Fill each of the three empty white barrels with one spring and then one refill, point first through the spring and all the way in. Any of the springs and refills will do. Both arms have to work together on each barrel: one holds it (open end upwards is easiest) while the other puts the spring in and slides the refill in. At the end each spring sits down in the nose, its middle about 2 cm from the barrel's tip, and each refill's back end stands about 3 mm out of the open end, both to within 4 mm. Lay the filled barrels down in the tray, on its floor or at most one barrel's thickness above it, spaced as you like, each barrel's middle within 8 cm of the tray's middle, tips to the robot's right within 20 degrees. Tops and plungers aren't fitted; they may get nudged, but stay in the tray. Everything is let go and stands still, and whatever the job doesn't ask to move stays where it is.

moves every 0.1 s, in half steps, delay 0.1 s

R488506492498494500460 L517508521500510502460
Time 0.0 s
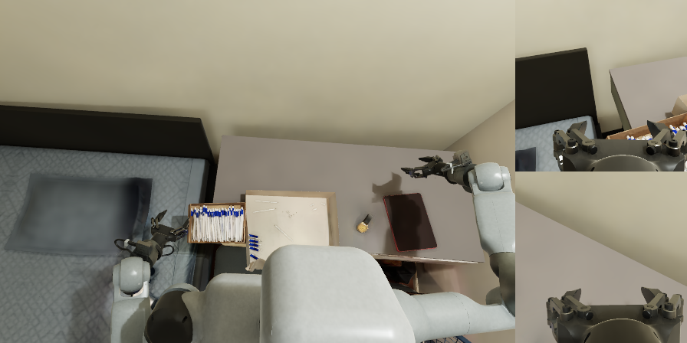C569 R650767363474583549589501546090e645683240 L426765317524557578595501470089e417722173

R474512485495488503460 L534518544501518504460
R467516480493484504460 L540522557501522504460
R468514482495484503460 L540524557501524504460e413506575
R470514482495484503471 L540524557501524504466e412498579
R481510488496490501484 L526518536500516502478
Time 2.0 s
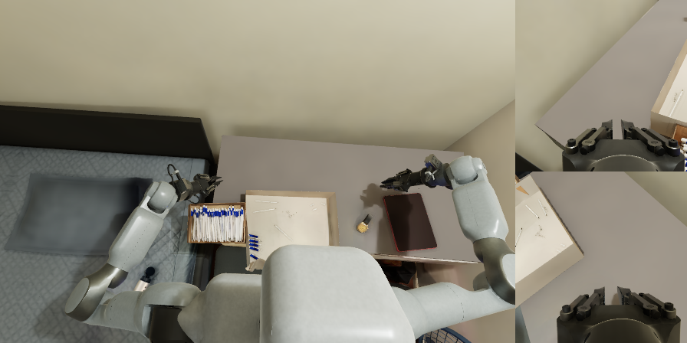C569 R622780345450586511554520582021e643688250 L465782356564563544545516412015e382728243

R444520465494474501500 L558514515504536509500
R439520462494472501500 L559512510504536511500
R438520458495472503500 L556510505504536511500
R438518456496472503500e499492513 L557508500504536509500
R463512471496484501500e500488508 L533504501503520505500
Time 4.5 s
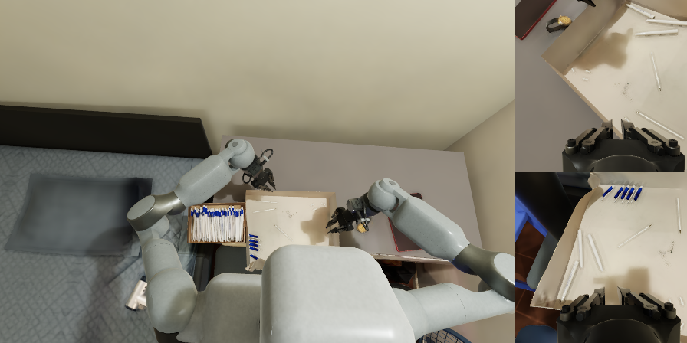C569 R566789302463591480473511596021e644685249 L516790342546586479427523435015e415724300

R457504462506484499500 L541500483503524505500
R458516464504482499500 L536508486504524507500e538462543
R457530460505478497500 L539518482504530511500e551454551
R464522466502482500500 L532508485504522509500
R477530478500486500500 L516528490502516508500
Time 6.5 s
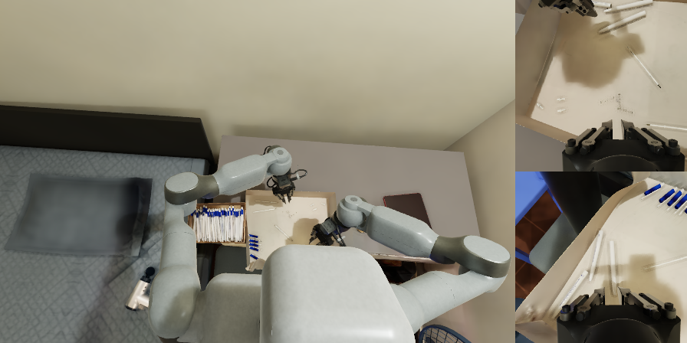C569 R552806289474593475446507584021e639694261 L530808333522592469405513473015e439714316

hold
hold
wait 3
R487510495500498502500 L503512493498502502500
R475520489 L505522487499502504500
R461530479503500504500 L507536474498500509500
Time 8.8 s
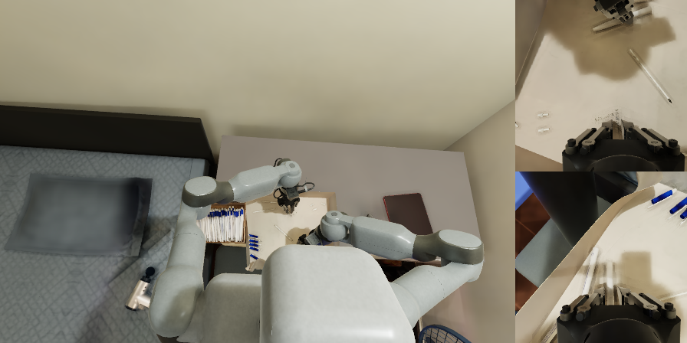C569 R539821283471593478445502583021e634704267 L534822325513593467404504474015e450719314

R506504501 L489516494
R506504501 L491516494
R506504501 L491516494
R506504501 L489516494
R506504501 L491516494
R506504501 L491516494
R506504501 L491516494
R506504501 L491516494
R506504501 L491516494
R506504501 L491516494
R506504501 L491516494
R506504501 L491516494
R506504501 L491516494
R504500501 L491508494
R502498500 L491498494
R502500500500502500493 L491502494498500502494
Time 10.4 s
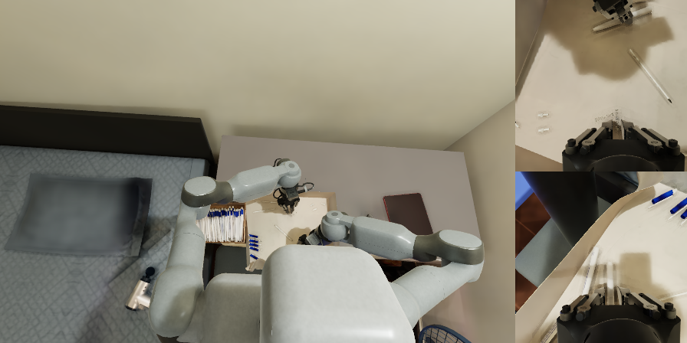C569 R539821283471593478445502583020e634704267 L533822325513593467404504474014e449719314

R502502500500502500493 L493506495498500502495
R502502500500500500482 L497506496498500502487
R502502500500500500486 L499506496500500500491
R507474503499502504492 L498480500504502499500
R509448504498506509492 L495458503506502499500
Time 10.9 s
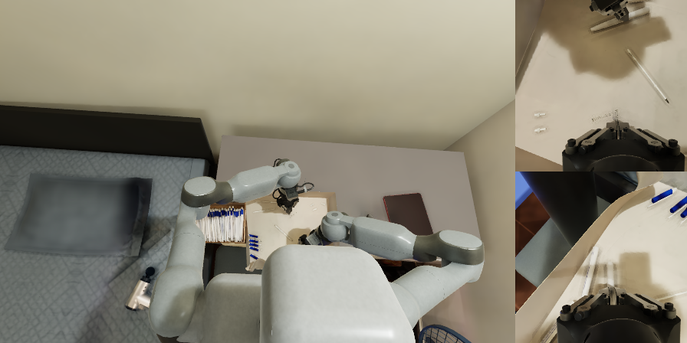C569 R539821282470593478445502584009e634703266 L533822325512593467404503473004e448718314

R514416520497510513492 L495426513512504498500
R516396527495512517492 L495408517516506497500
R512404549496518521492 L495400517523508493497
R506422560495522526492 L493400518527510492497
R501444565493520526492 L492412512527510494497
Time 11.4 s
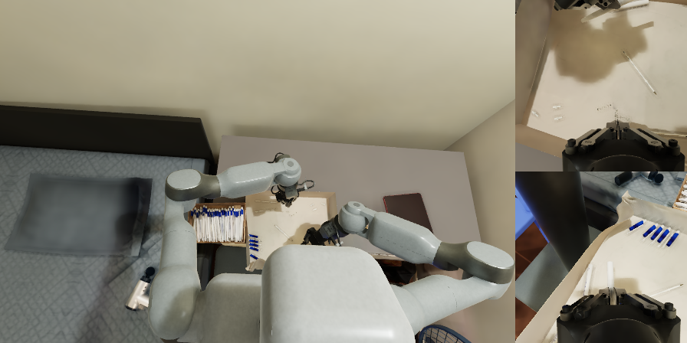C569 R539800287453585477454498589009e640694257 L530804329514597480403509477004e439709318

R501460563493520524492 L492420512527510494497
R499476545495514515492 L493448504518508496497
R499476545495514517492 L493446507520508496497e471454506
R489464553493516526492 L490436512527508494497e466446505
R491462563492520528492 L487422517531510494497
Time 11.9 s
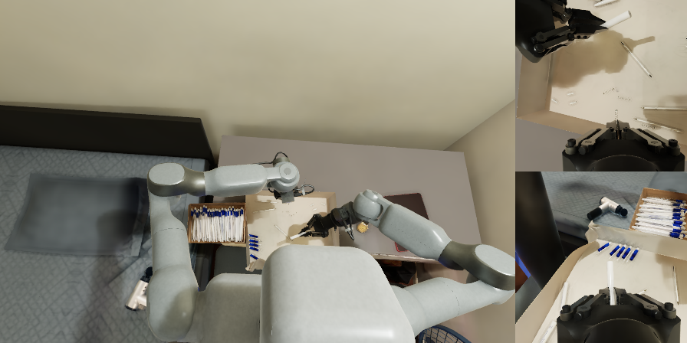C569 R538790300433572480468496595009e641692254 L528787333517599500402517486004e429698319

R491462563490520529492 L486426511529512494497
R490462561490520529492 L488424511531512494497
R488462562492520528492 L488424511531510494497
R488462560492518528492 L490424510529510494497
R488462560490518529492 L486426513531510494497
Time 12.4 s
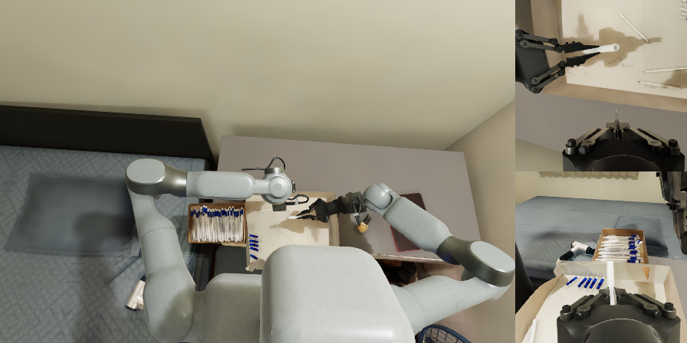C569 R534780315414549489486498599009e640695256 L525768338524594526403525500004e420687318

R486462560490520529492 L486426513531510494497
R486462560492520530492 L488426509529510494497
R485462558492518530492 L488424511529510494497
R485464558490518529492 L486424511531510494497
R485462558490518529492 L486426513531510494497
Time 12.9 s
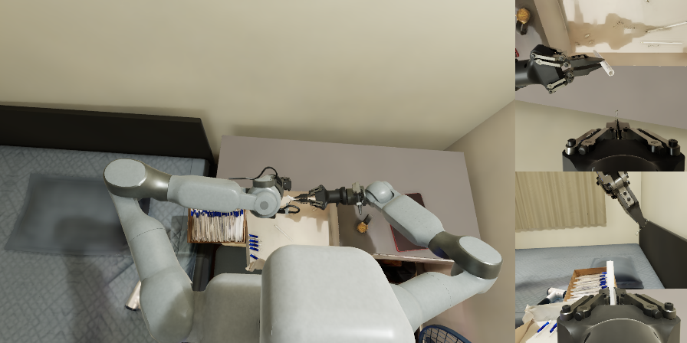C569 R531769330403524502504505600009e637701260 L522749344532581549405528515004e411679315

R485460556490518531492 L488428511529510494497e467464480
R483458557492518530492 L489428515529510494497e469468480
R483460557492518530492 L489430517532508495497
R485456546493514526492 L499456523526506497497
R488460531494510520492 L507480525518506496497
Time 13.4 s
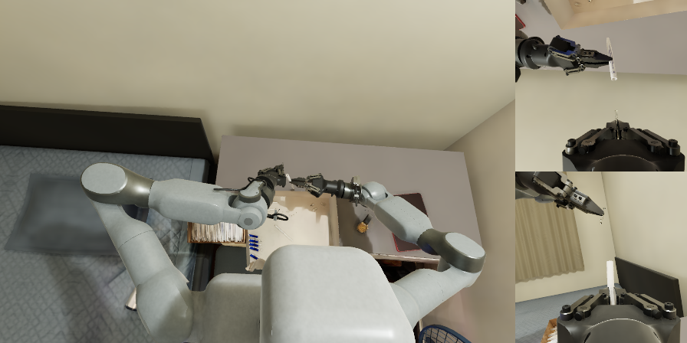C569 R528759345402498518517517597009e634707264 L520731349540563566408527530004e403672310

R490462522495508515492e496518489 L506492527514504497497
R491468518496508511492e497518486 L503496524510502498497
R494480511498506509492 L502500512
R497482505499502506492 L500502510504500499497
R497480505499502504492 L502504512
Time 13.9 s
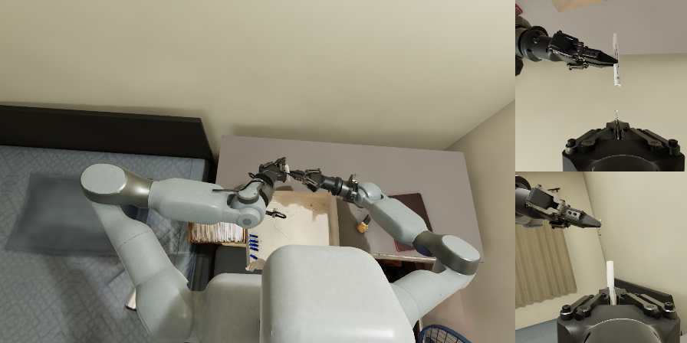C569 R526752350404489525522522595009e633711263 L521728354543556571410526535004e402672310

R497478505499502504492 L504508509502502502497
R499482504 L504504509504502501497
R501484504501502504492 L504504507e500516500
R501482506501504504492 L503504505502500500497e500516500
R501484504 L504502507
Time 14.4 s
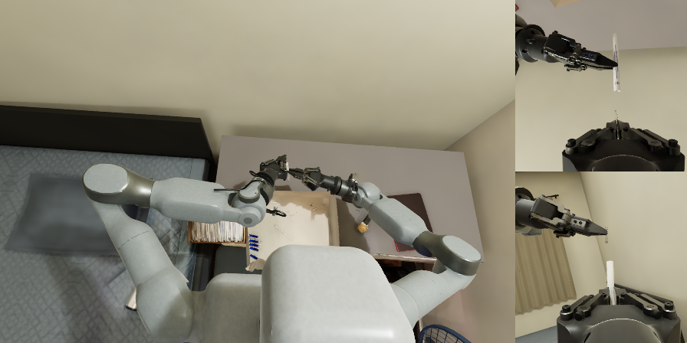C569 R525749351405486526523524594009e633711262 L522728357544553572410524537004e403673310

R501484504499502504492 L504504507502500500497
R503488504e500510490 L501504504
R500496500e500510490 L500504500
hold
hold
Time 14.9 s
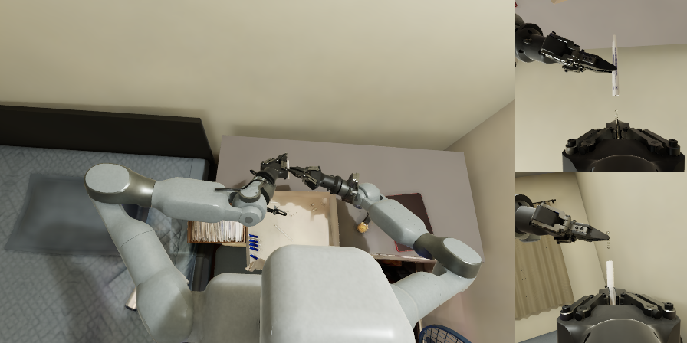C569 R525747352405484528524525594009e633712261 L523729358544552573410524537004e403674311

R500496500
R500496500
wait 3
L502506498
L501512496
L501514496
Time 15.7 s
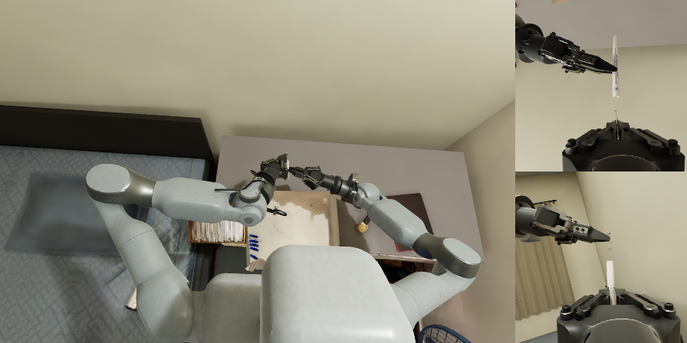C569 R525747351405484528523525594009e633712261 L523729358544552573410524537004e403675311

L501512496
L501510496
L501512496
L501512496
L500508498
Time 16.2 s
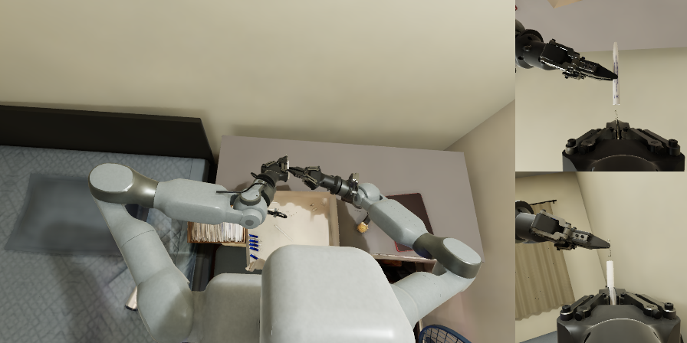C569 R525747351405484528523525594009e633712261 L523732357544552573410524537004e404676311

hold
hold
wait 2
L502506498
L502510498
L503512495
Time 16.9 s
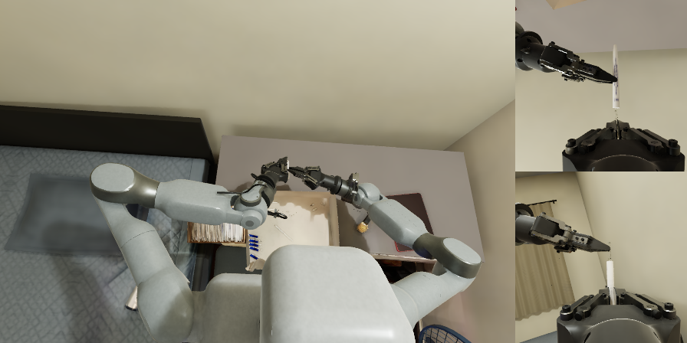C569 R525746351405484528523525594009e633712261 L523733357544552573410524537004e405677311

L502512498
L501512496
L501512496
L501508496
L502504498
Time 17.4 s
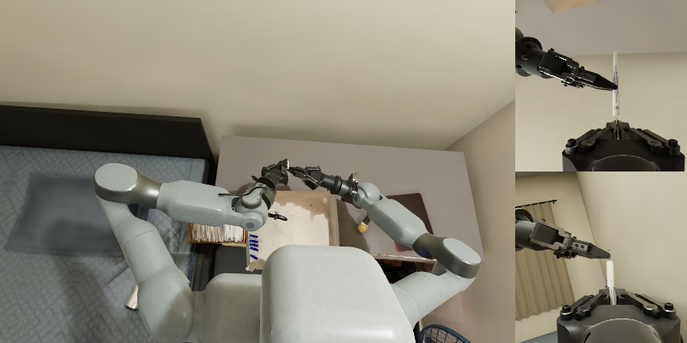C569 R525746351405484528523525594009e633712261 L524736356544552573410524537004e405678312

hold
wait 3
L500500500500500500514
L500500500500500500510
L500500500500500500508
hold
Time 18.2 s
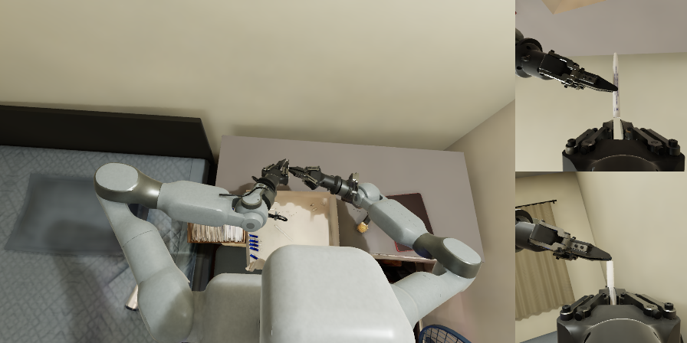C569 R525746351405484528523525594009e633712261 L524736356544552573410524537012e406678312

hold
hold
L487492478
L476484454
L480498435501514504500
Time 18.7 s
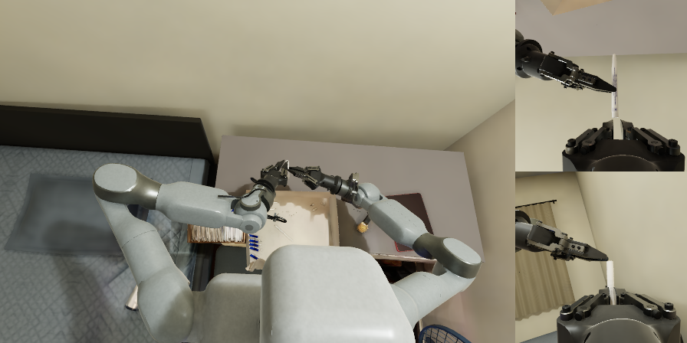C569 R525746351405484528523525594009e633712261 L522736353544553573410524536013e404678311

L488514431502528510500
L493532446501532514500
L504536462501532514500e463500471
L505540473501532516500e470502474
L503544473501532514500
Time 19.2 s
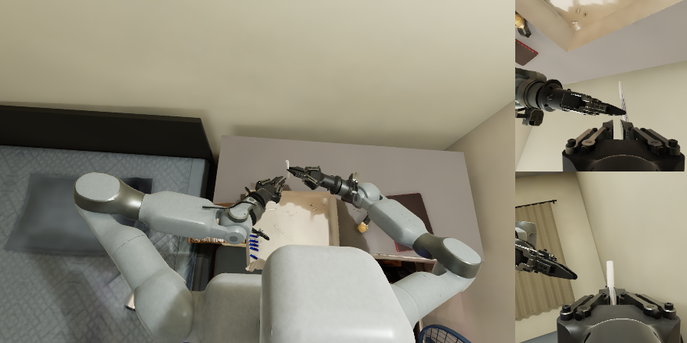C569 R525746351405484528523525594009e633712261 L521741340555557561420515558013e395677304

L503544473503534514500
L503544475503532516500
L503542477501532516500
L505542474501534516500
L502542479503532516500
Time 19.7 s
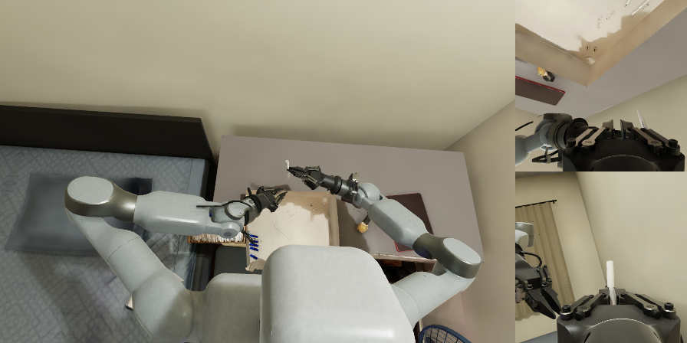C569 R525746351405484528523525594009e633712261 L523752332564564543441505581013e392675301

L503542477503532516500
L505542476503532516500e510496508
L505542476503532516500e513498512
L505544474501532514500
L505544474501534516500
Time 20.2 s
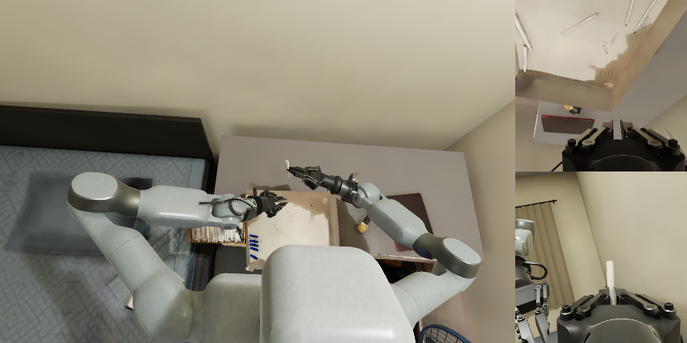C569 R525746351405484528523525594009e633712261 L525763324565572525468496595013e395672304

L504542479503534516500
L505540476503534516500
L503542477501532516500
L503542477503532516500
L504544479503532516500
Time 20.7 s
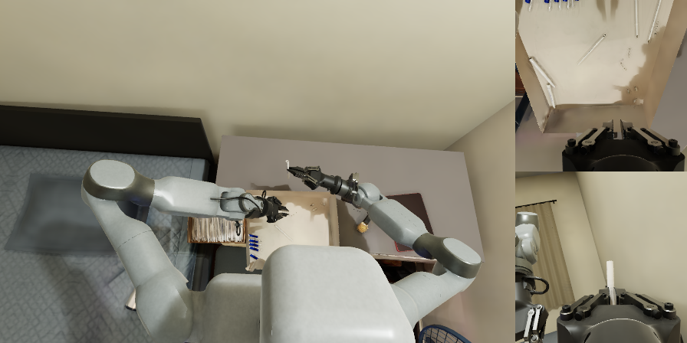C569 R525746351405484528523525594009e633712261 L527774316560580506500493600013e404669311

L503544477501534516500
L504542479503534516500e553498528
L504540481503532516500e554500526
L507542474501532516500
L507542476503534516500
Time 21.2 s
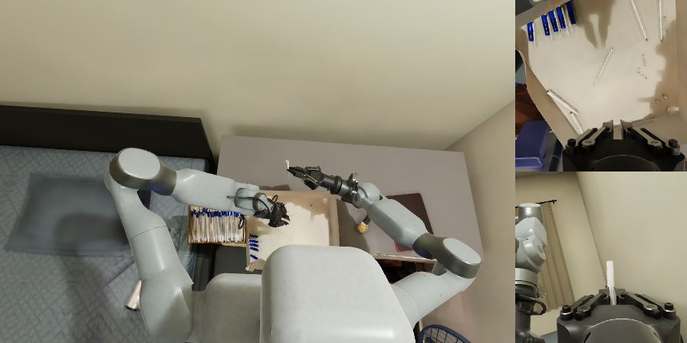C569 R525746351405484528523525594009e633712261 L529785309547588491532493594013e419668318

L505550476503534514500
L505556476501532514500
L504562481501526514500
L506558491502520510500e543546511
L503552493502516508500e524552505
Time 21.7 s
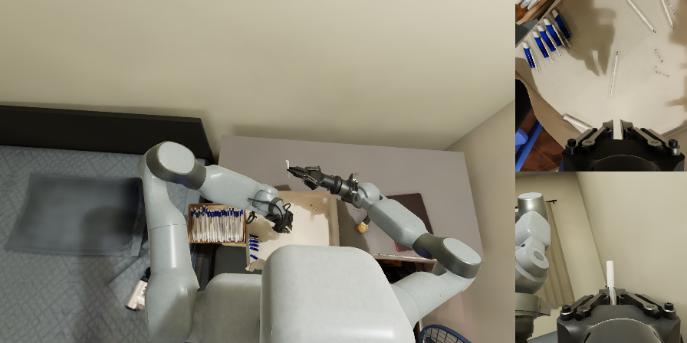C569 R525746351405484528523525594009e633712261 L531798303532593481558497581013e437670324

L505542493499510506500
L505522497501506504500
L502520500500504502500
L502522498500504502500e493538497
L501522496500504502500e489544496
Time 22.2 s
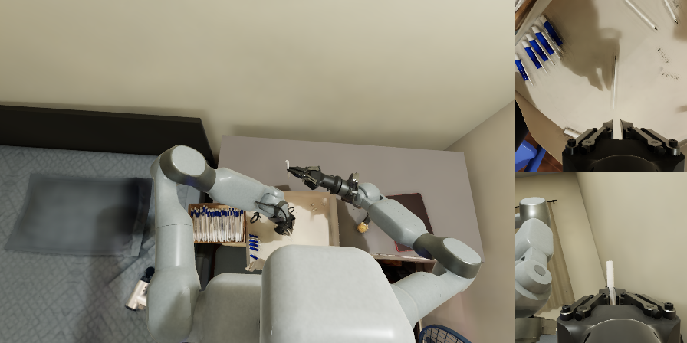C569 R525746351405484528523525594009e633712261 L531807302527594479565498576013e441678325

L504514497498502502500
L502512500
L502512502500504502500e493526497
L500512498e489530494
L502510500
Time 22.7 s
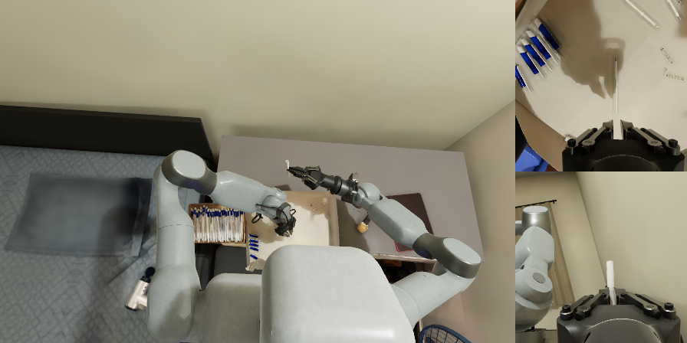C569 R525746351405484528523525594009e633712261 L532811301524595478567499574013e441685324

L502510500500502500500
L500506500
Le493512497
Le491510498
hold
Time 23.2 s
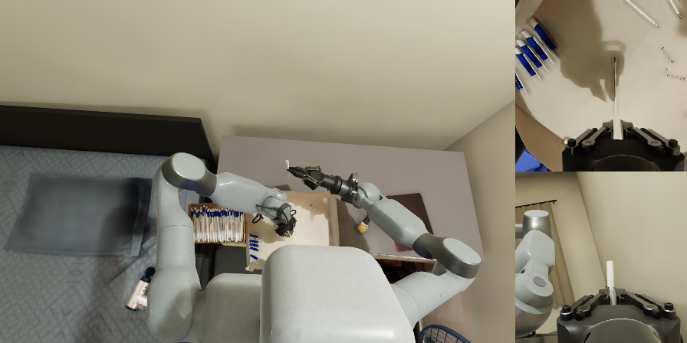C569 R525746351405484528523525594009e633712261 L532812301524595478568499573013e440688324

hold
hold
L502516500
L504532497
L505546493
L505548493500498500500e504548491
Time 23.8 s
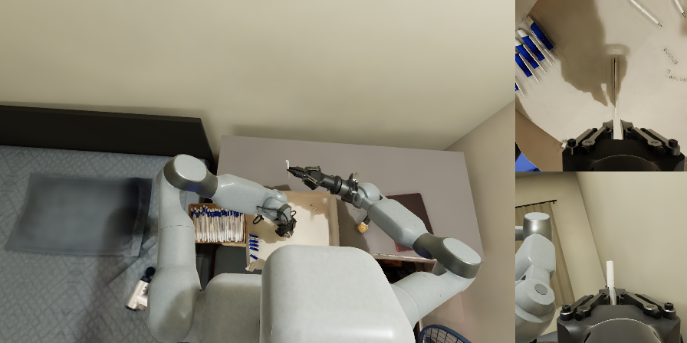C569 R525746351405484528523525594009e633712261 L533816301524594478568499573013e441691323

L503536495e500540492
L503522493
L504512499
L505508497
L502506500
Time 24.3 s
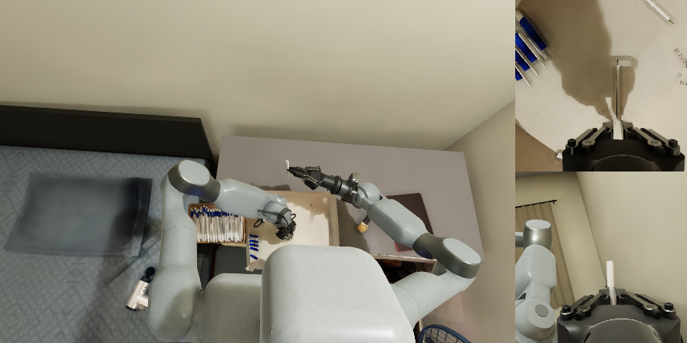C569 R525746351405484528523525594009e633712261 L534823299524594478567500574013e442698322

L498508500
L498508500500500500496
L500506498
L500506498500500502488
L498506498500500502490
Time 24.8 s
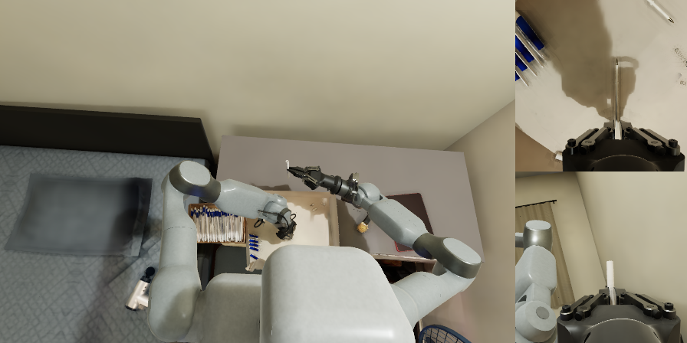C569 R525746351405484528523525594009e633712261 L534823300525594478567499574007e441698322

L494478501500498498500e475496497
L491450504499494494500e453480498
L490414510500490488500
L491392516501486484500
L489390525499480478499
